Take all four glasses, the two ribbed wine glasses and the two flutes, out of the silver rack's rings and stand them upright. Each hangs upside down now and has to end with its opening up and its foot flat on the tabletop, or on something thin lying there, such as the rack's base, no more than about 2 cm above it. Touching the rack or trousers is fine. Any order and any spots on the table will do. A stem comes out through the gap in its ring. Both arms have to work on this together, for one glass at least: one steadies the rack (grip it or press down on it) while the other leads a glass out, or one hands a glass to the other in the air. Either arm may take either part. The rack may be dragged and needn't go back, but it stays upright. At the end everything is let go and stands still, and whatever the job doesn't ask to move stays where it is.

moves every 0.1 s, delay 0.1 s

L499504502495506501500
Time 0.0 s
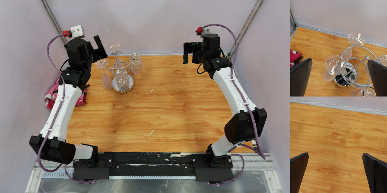C560 R556670411488547587599500514093 L433646401488522597597483516093

L498508504489512502500
L497510506486518503500
L498507506485522504500
L503508503486526505500
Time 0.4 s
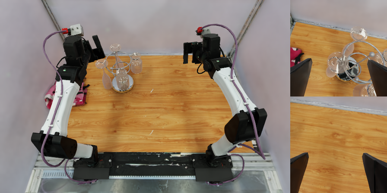C560 R556670411488547587599500514093 L430650403496534594599485509093

L506508501486528505500
L507508500488530506500
L507508500490531506500
L507508499493532506500
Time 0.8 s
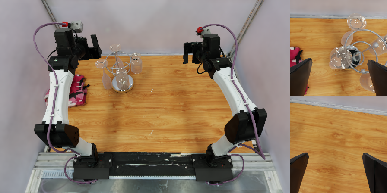C560 R556670411488547587599500514093 L430653406516546587599489488093

L507507498495533505500
L507505497498533504500
L506503498501534504500
L506502498504534502500
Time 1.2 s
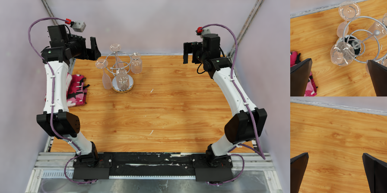C560 R556670411488547587599500514093 L429657407536552577592491463093

L507501498506534501500
L507501498508533499500
L507501497510533497500
L507500497512531495500
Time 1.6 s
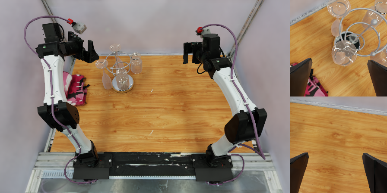C560 R556670411488547587599500514093 L428660409556550566579493439093

L507498497513528493500
L507495496512524492500
L507493497513522490500
L506492497514521488500
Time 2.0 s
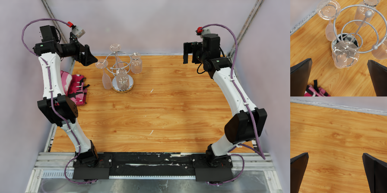C560 R556670411488547587599500514093 L428663410571542557564496423093

L506492497513518488500
L506491496510514491500
L507489495507509493500
L506488494505507495500
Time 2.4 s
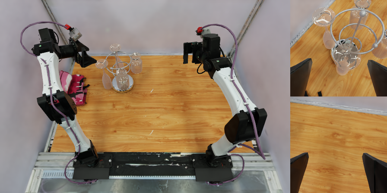C560 R556670411488547587599500514093 L428664410579533551554498416093

L505488494504505495500
L504489495503504496500
L503491496502503496500
L502494497500501497500
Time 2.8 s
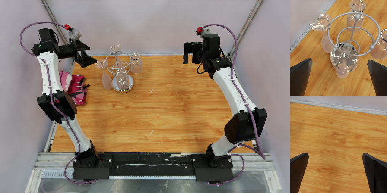C560 R556670411488547587599500514093 L429662409582529549551500414093

L501497499
hold
hold
hold
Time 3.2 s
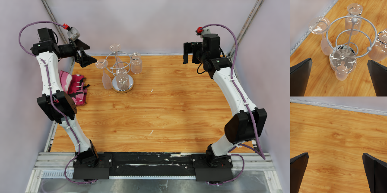C560 R556670411488547587599500514093 L429661409583528548550500414093

hold
hold
hold
hold
hold
